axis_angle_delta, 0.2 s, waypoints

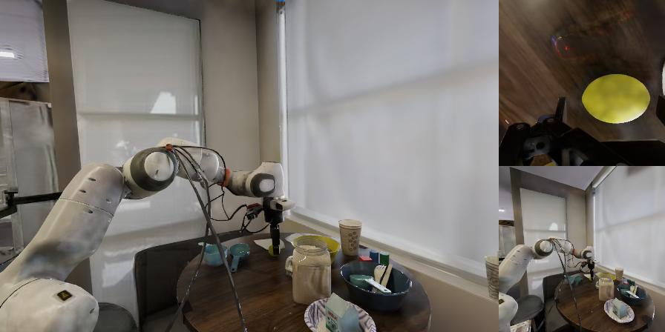R 669 232 25, 1 -3 -100, 50 86 -2, 88. Camera 167 -556 418, 45 89 -6, 89 -45 -3

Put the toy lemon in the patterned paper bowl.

position: -0.4 0.5 -0.2; rotation: 0.74 0.40 0.54 1.8; gripper: 3.4
